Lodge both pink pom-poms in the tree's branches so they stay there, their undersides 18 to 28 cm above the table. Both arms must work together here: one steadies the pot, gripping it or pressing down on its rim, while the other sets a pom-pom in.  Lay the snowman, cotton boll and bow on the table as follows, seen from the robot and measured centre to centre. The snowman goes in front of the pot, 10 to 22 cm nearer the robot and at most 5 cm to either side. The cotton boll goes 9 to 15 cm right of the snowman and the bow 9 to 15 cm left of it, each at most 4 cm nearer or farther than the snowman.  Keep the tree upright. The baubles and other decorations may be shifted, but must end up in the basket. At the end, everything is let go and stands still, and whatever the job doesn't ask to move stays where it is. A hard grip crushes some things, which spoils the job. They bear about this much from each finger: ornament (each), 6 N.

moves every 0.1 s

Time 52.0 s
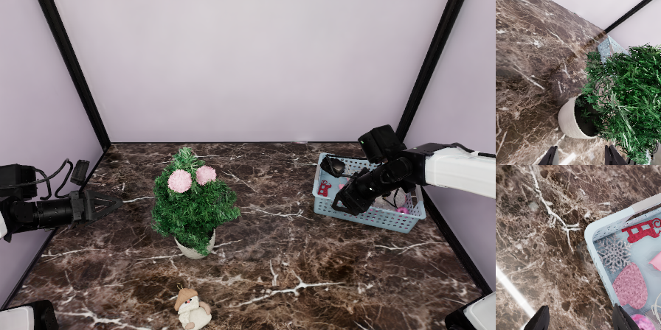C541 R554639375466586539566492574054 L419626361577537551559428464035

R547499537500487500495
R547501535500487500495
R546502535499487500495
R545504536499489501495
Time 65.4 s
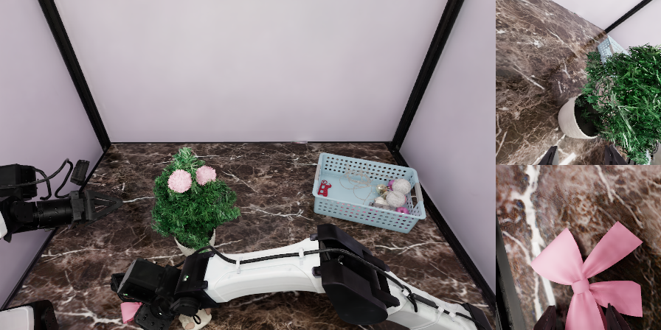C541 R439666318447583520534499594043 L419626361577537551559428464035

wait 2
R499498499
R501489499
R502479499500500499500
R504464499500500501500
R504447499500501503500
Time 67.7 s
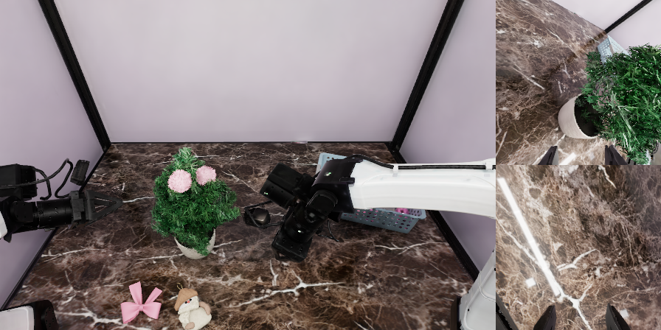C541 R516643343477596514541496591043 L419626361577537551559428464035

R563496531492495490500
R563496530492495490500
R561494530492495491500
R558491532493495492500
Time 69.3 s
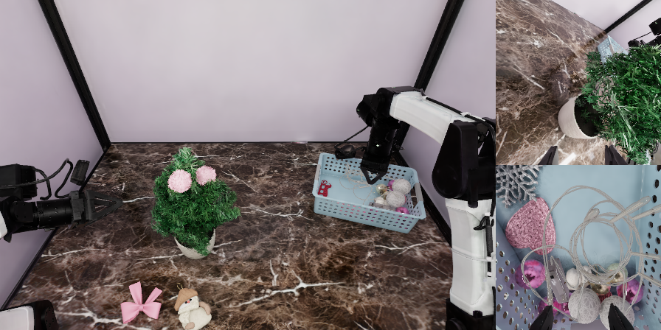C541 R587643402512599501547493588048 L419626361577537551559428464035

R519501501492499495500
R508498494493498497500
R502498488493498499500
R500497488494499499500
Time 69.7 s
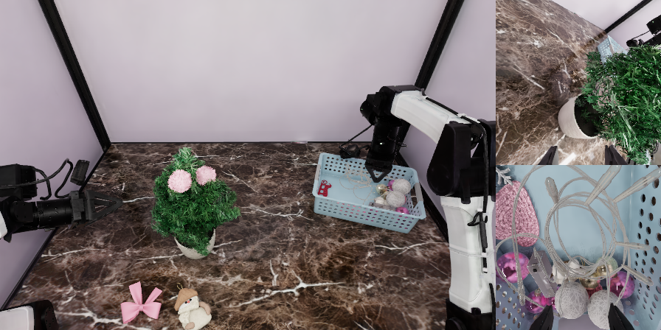C541 R590644404515599499547494588048 L419626361577537551559428464035

R500498490494499500500
R500498491495499500500
R499498492495499500500
R499501493496500500500
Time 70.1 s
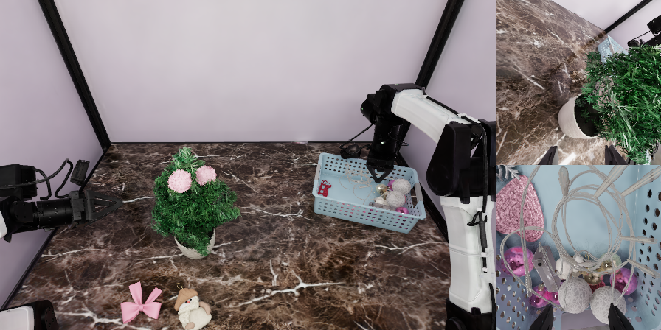C541 R590643403515599497546496589048 L419626361577537551559428464035

R499501495
R499501498
hold
hold
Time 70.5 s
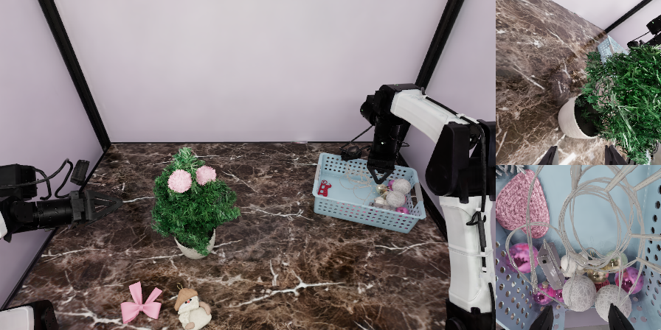C541 R591643401516599494546498589048 L419626361577537551559428464035

hold
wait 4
R499511505502495500500
R500521509503490500500
R501535504501487500500
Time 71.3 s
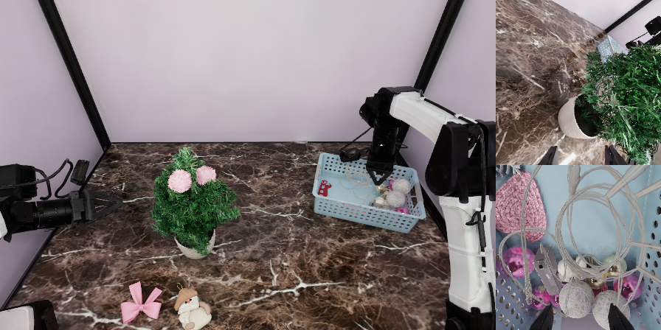C541 R590647402516599494543498590048 L419626361577537551559428464035

R503542498499486500500
R503536499500489500500
R502526504503492500500
R503518506505495500500
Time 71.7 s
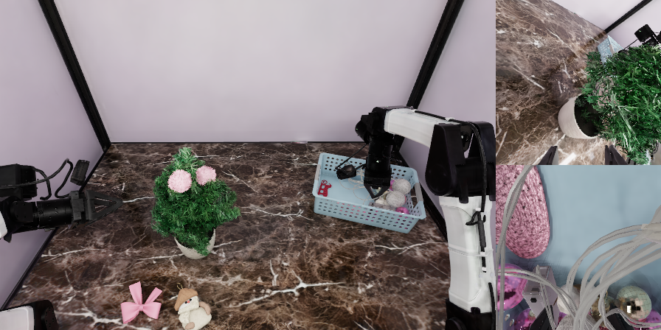C541 R591659400516598492534502594048 L419626361577537551559428464035

R505518502503497500500
R510513497
R513506495
R514504495
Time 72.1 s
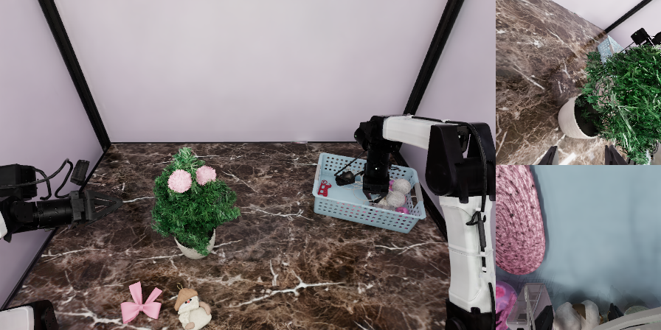C541 R591664399516598492532503595048 L419626361577537551559428464035

R515502495503500499500
R512501495
R510500494502500499500
R507496495
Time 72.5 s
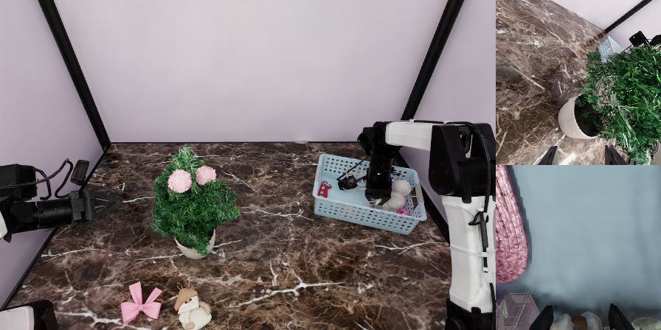C541 R593667398516598492533502594048 L419626361577537551559428464035

R507494496
R506494496501500499495
R506494496502500499495
R506494496501500499495
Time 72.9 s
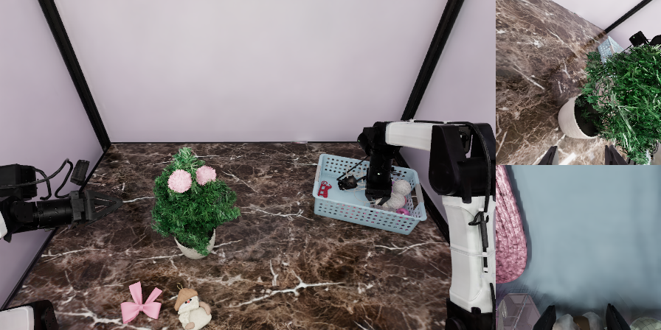C541 R593667398516598493533502594043 L419626361577537551559428464035

R506494495501500499495
R506494496501500499495
R505494498501500499495
R503495501502499500495
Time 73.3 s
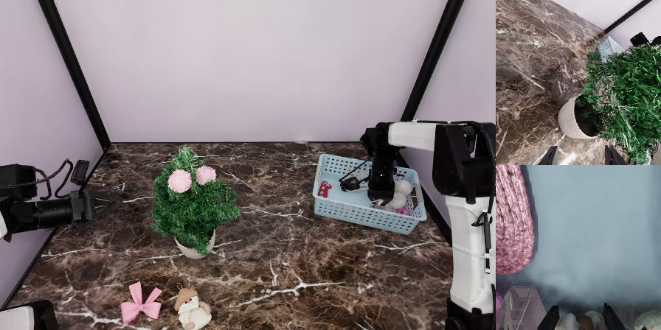C541 R595667397516598492533502594037 L419626361577537551559428464035

R501496502502499500495
R500498502501499500495
R500499502
R500500502
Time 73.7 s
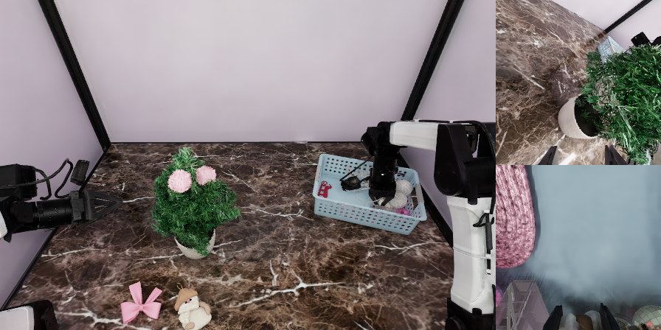C541 R595666397516598493532501595032 L419626361577537551559428464035

R499500502
R499500502
R500500502
R495496501500501500500
R490493501499501500500
R486488498498501500495
R485484495496502499495
R483473488494501499495
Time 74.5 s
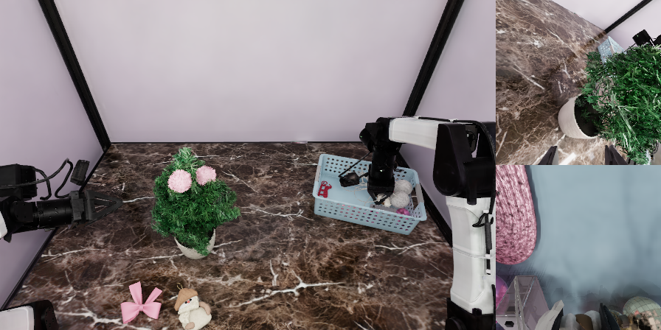C541 R593662398516598494532500595031 L419626361577537551559428464035

R483461483493502499509
R484448484495502499500
R485437486498502500500
R486442490500501500500
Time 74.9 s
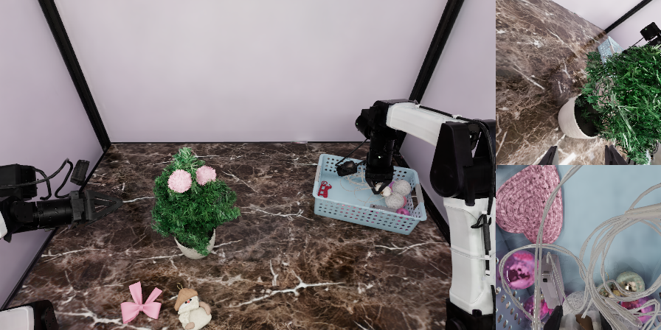C541 R589652398517598493532501595032 L419626361577537551559428464035

R488451491501501500500
R492472489
R495489488496502500500
R497497490495502500500
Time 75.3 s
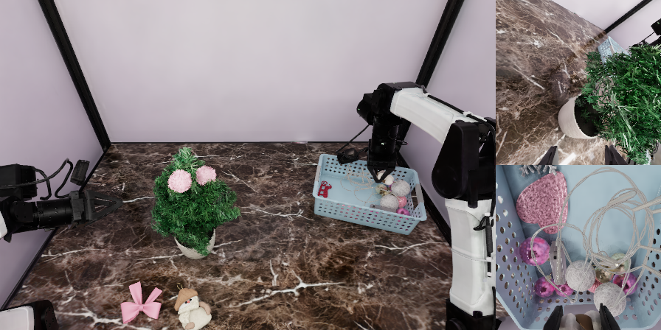C541 R587640397516599496532498595032 L419626361577537551559428464035

R497498493497501500500
R496498495
R496500495
R496500496
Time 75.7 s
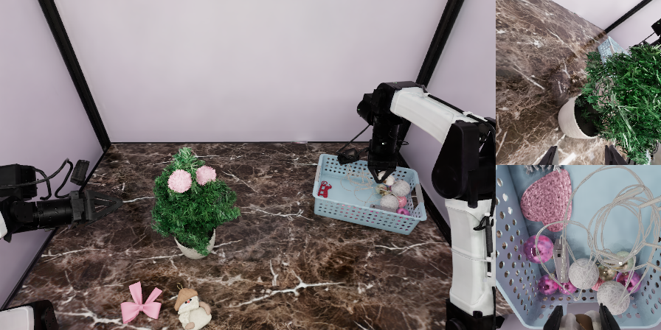C541 R587639396517598495532499595032 L419626361577537551559428464035

R496500497
R497500498
hold
hold
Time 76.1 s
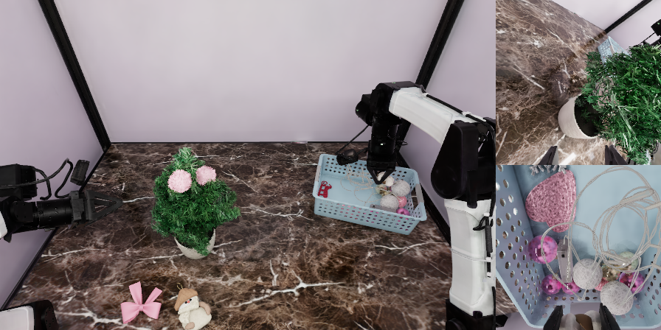C541 R586639396517598494532500595032 L419626361577537551559428464035

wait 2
R491501497501500501500
R481502492502500502500
R466503477502498503500
R454503463502496504500
R447502455502495505500
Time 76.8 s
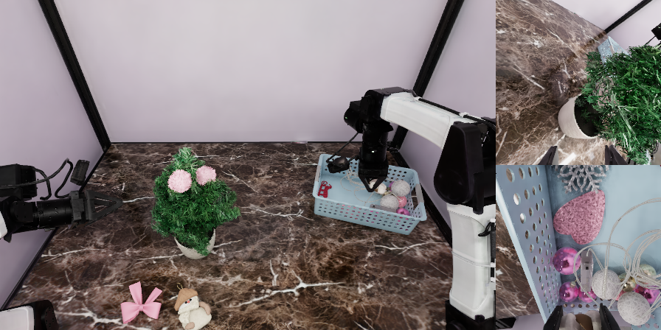C541 R579640389517598493530502595032 L419626361577537551559428464035

R444502456503495506500
R444505457503496506500
R445508457502497505500
R446510456502497505500
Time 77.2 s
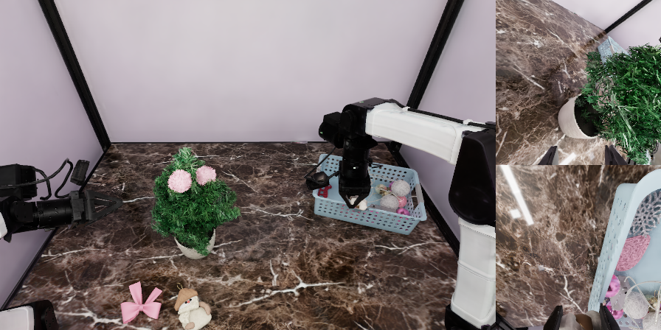C541 R559639372514599496520501598032 L419626361577537551559428464035

R445509456501497505500
R446509455501497505500
R446508456501498505500
R447509454501498505500
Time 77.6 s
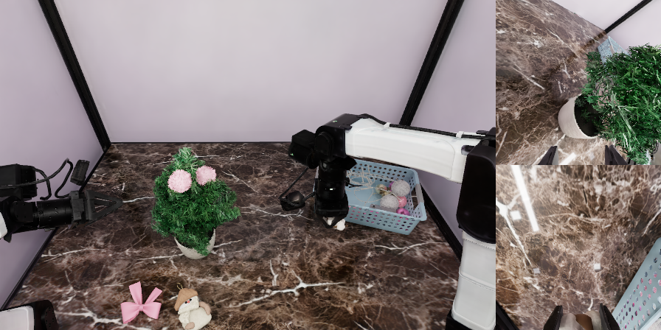C541 R541640357511599498511501599032 L419626361577537551559428464035

R448509454500498505500
R447509454500497505500
R447509454500497505500
R445511456500497505500
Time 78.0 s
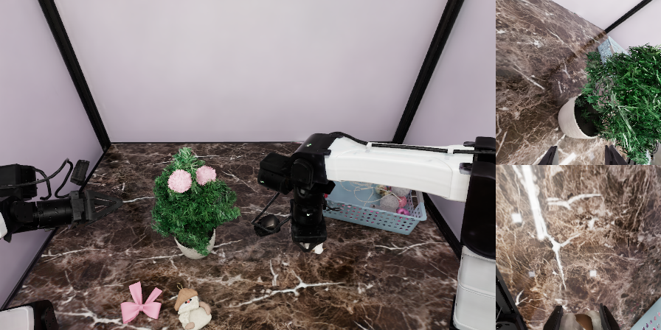C541 R525641342507600500503500600032 L419626361577537551559428464035

R441514458500496505500
R438522464500497505500
R437530466500497504500
R438537470500497504500
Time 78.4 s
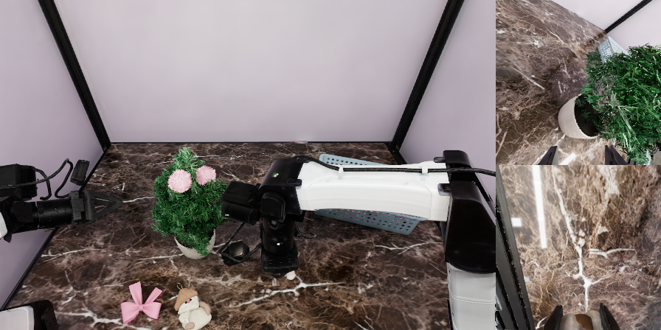C541 R508644328504600501496499600032 L419626361577537551559428464035

R437541474500497504500
R446542481500498504500
R455541487499498503500
R471538493
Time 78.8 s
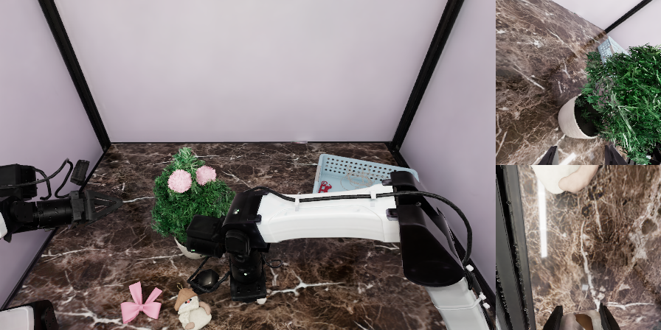C541 R493655321502600501491499600032 L419626361577537551559428464035

R479534497
R488531499
R494531499499501501500
R497528498
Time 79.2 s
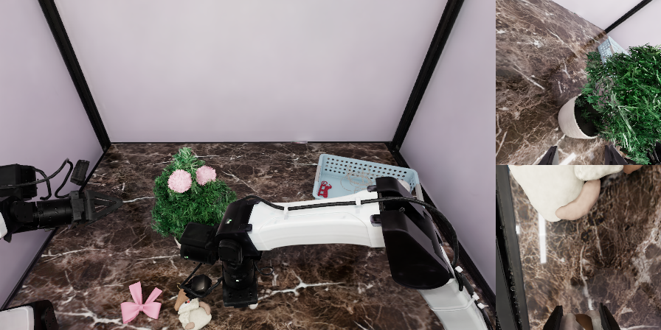C541 R490659321499600502492498600032 L419626361577537551559428464035

R501526498
R500522498499500498524
R501520498499500498524
R502520498499500497517
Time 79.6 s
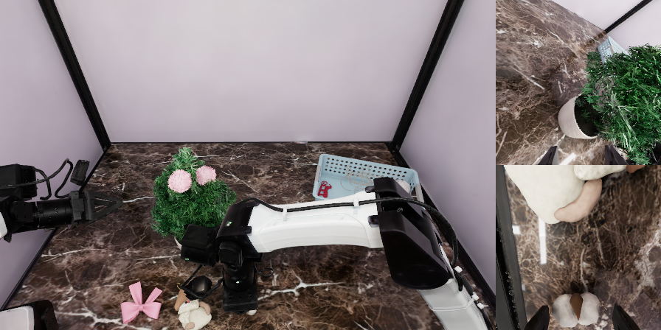C541 R490660321499600502492498600054 L419626361577537551559428464035

R502520498499500497500
R503519498499500497500
R502513498
R501504499
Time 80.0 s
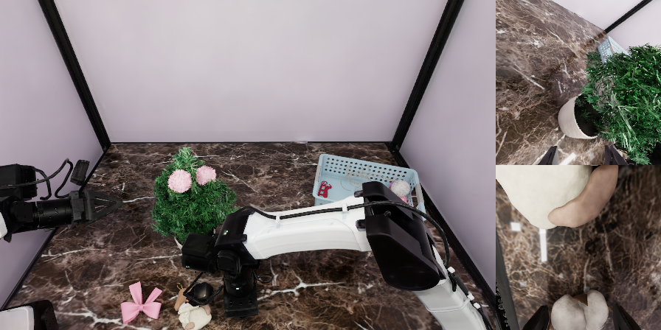C541 R490666321502600501492499600055 L419626361577537551559428464035

R498498500
R499497500
R500497500
R500497500
R500497500
R500497500
R500497500
R500497500
R500497500
R500497500
R500497500
R500498500
R500498500
R502487500500499499500
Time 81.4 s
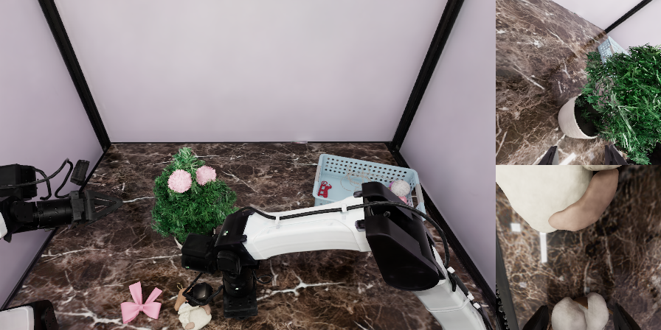C541 R490666321502600501492500600055 L419626361577537551559428464035

R505477499
R514464500
R521453501
R536445502
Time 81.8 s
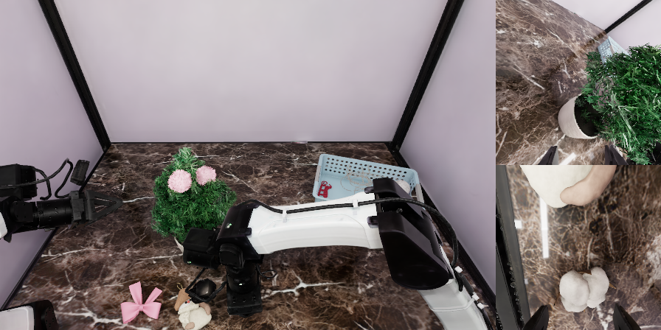C541 R493658320502600500492500600055 L419626361577537551559428464035

R550445503
R551459504500499500500
R542472506
R525488506
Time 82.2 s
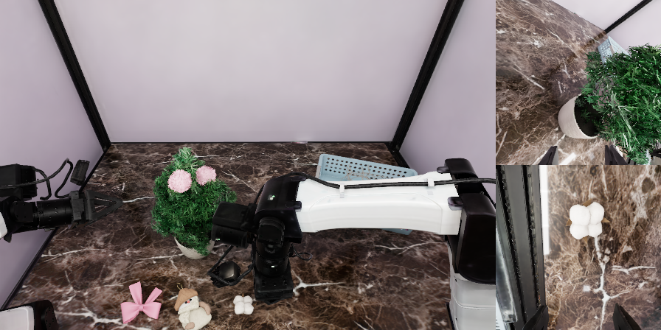C541 R506643320499600501492499600055 L419626361577537551559428464035

R514499504
R507503502
R505503503
R505503503
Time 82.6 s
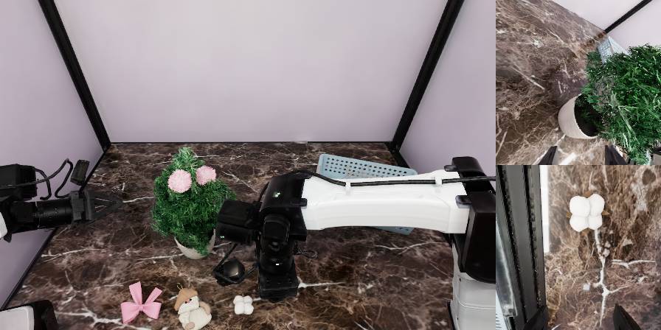C541 R507643320500600501492499600055 L419626361577537551559428464035

R505503503
R505503503
R504502502
R502501501
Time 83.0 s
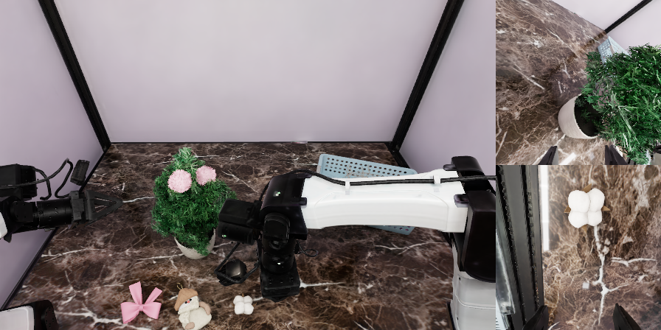C541 R508644320501600501491499600055 L419626361577537551559428464035

hold
hold
hold
hold
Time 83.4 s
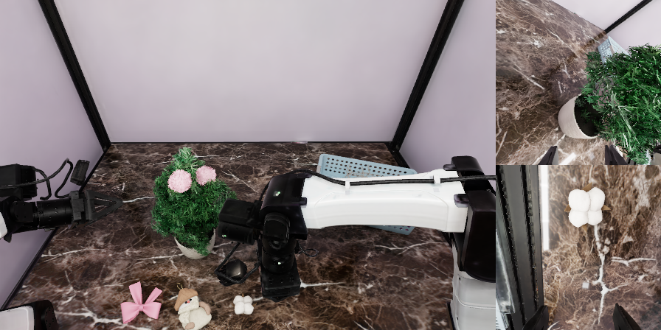C541 R508644320501600501491500600055 L419626361577537551559428464035

hold
hold
hold
hold
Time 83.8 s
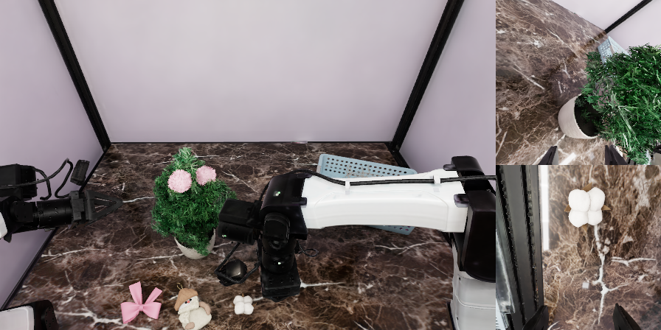C541 R508644320501600501491500600055 L419626361577537551559428464035

hold
hold
hold
hold
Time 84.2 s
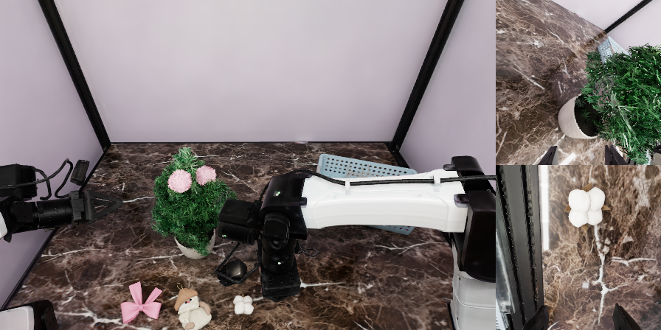C541 R508644320501600501491500600055 L419626361577537551559428464035

done
